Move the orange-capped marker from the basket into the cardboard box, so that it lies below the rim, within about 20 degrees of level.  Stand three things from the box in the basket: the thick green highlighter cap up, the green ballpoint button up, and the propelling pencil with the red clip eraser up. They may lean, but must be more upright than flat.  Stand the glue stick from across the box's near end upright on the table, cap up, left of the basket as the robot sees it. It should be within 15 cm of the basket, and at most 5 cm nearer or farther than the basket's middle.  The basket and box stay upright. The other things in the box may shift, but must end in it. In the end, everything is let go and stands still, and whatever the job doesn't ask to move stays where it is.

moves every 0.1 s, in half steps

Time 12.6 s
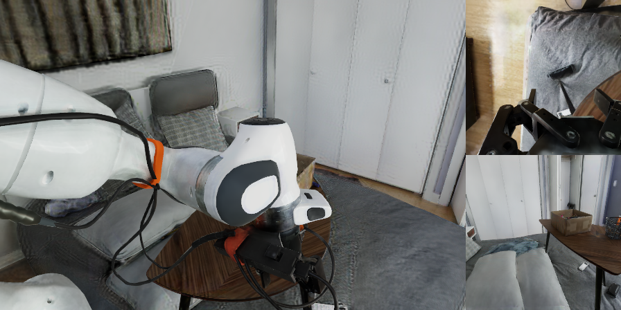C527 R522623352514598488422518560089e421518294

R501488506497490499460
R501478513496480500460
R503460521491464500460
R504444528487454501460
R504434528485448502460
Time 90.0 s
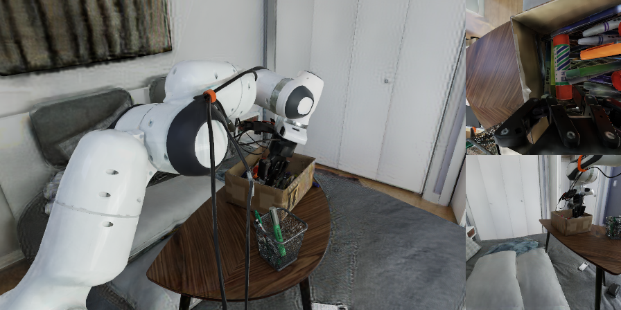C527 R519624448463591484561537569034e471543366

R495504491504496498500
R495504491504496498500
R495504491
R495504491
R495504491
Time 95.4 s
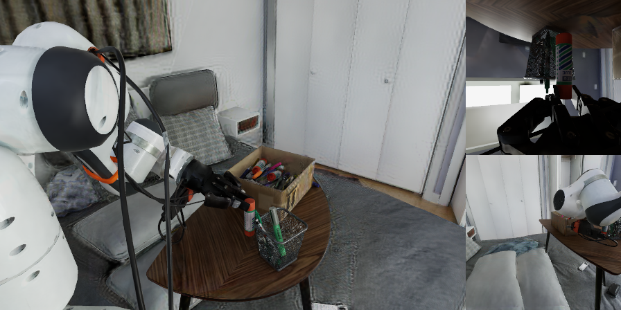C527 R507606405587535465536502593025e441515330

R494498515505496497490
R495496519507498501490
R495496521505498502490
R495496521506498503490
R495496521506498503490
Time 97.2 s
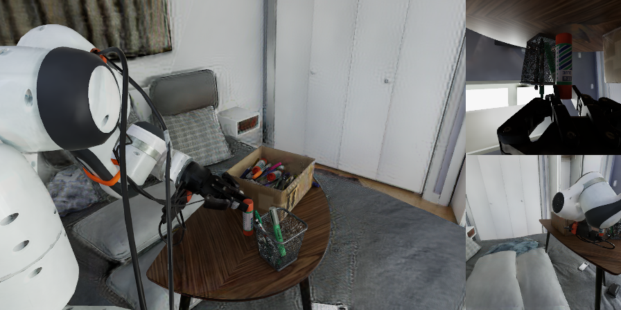C527 R506609408588536469534500594025e441516331

R502534492
R502532492
R502532492
R502528492
R502526492
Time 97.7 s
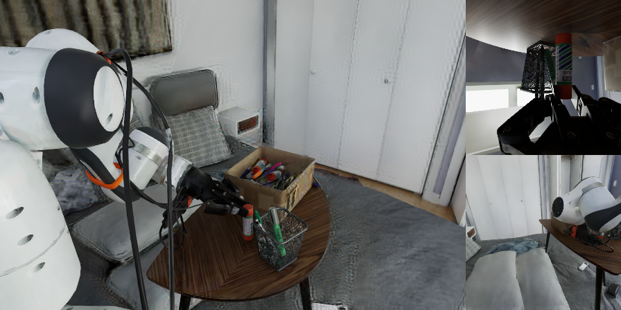C527 R506613408588536468534500594025e441516334

R502528492
R502522492
R502518492
R502514492
R503512494
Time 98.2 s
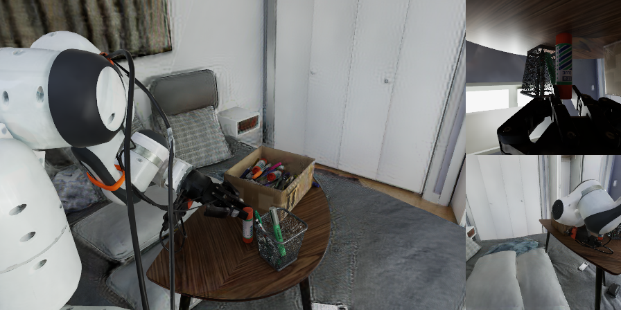C527 R506615408587536468534500594025e441517335

R503510494
R503510494
R502506495
R500504496
hold
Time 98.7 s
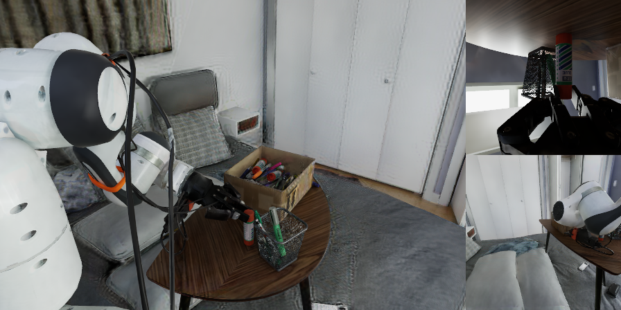C527 R507616407587536467535500594025e441517336

hold
R497500499501500502521
R497500499501500502521
R497500499501500502521
R499500498501500502513
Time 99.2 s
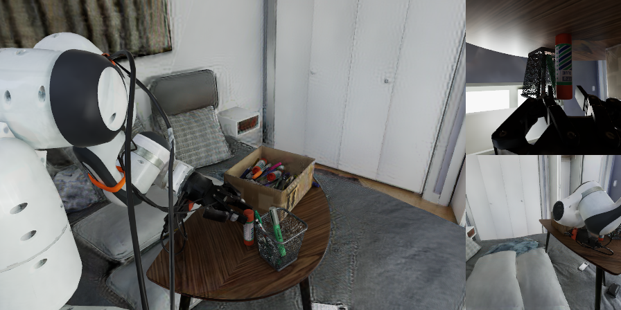C527 R507616407587537468535500594044e441517335

hold
hold
hold
hold
hold
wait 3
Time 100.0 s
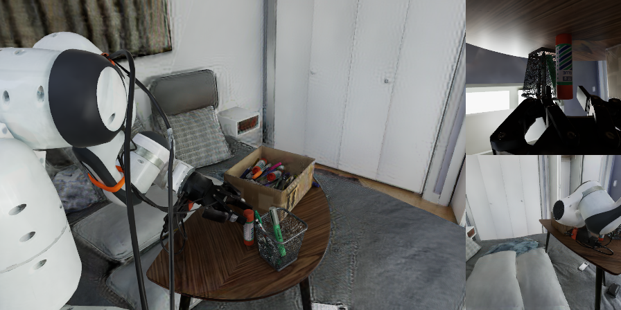C527 R506616407587537468535500594046e441517335

hold
hold
hold
hold
R480490509499500498514
R461480517499500498514
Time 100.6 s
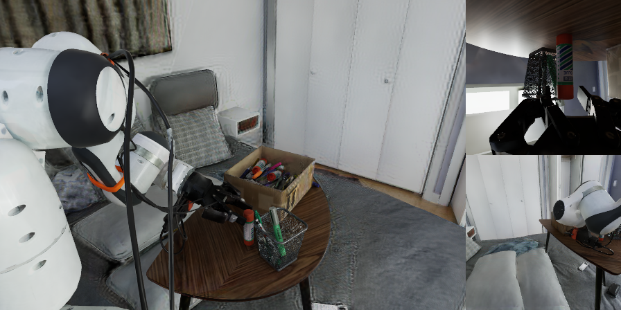C527 R506616407587538468535500594052e441516335

R442462523499500498512
R431444529
R429428528
R433418528
R453436519
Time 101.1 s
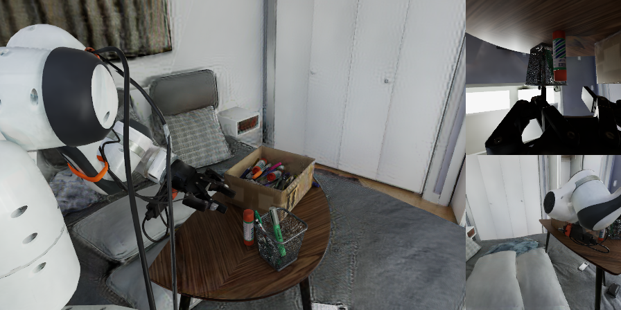C527 R495608411587538469534498594060e439516333

R472458511
R487478505
R494488501495502498500
R495494503
R494496506
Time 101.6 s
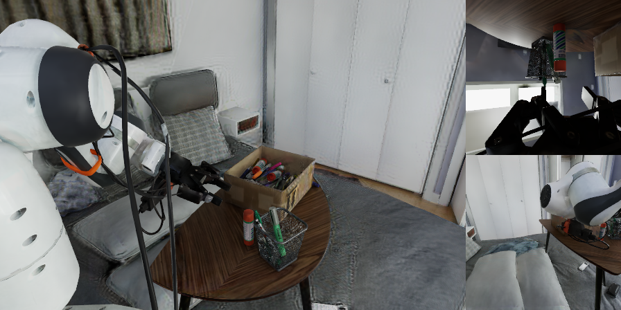C527 R493603411587538468535499594060e438516332

R494500506
R497502506
R500504504
R501504502
hold
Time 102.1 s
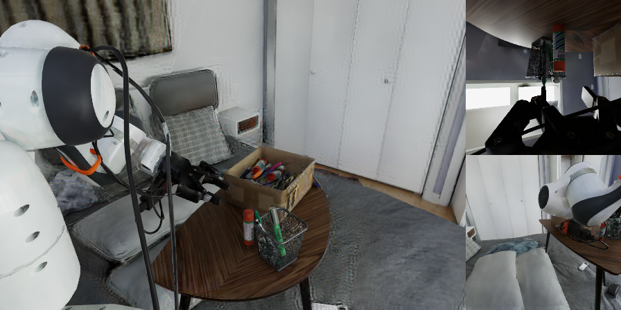C527 R492604412587537468535500594060e438516333

hold
hold
hold
hold
hold
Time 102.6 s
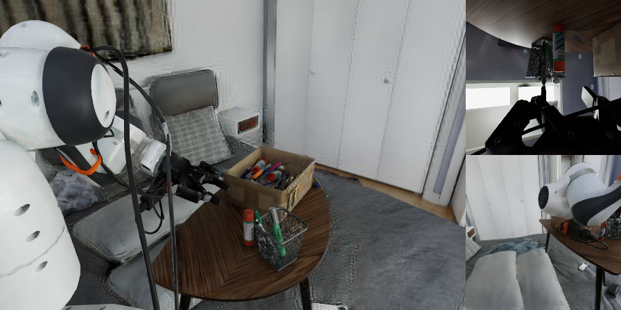C527 R492604412587537468535500594060e438516333

hold
hold
hold
hold
hold
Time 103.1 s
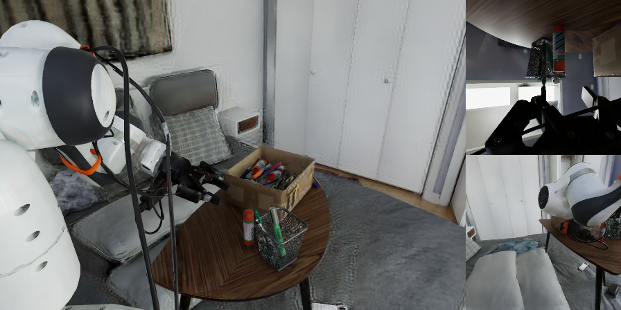C527 R492604412587537468535500594060e438516333

hold
hold
hold
hold
hold
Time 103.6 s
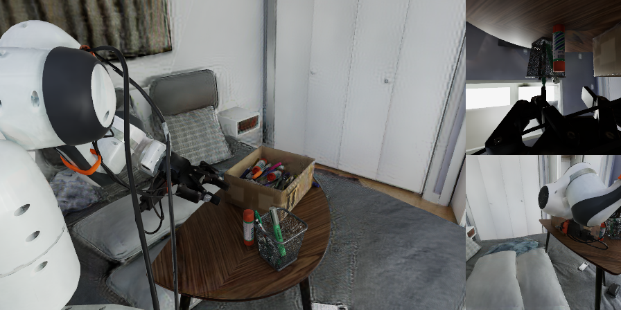C527 R492604412587537468535500594060e438516333

done
